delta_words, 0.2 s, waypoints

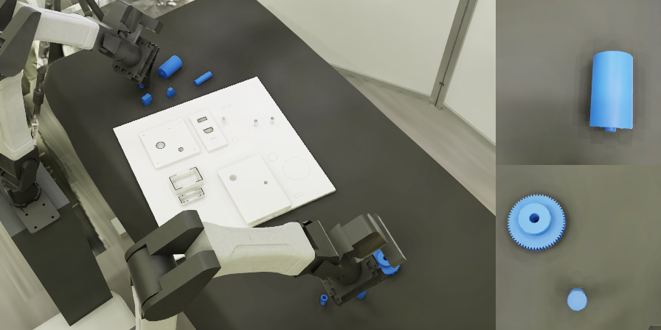R 180 1040 455, 47 86 19, 38 -1 -92, 31. L -264 1079 1029, 31 84 46, 83 0 -55, 32. Camera 1098, 0 81 58, 100 0 0

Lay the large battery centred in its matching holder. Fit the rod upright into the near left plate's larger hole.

R right 0 tipaway 0 open 1 L up 20 away 5 tipaway 3 tipright 1 close 2
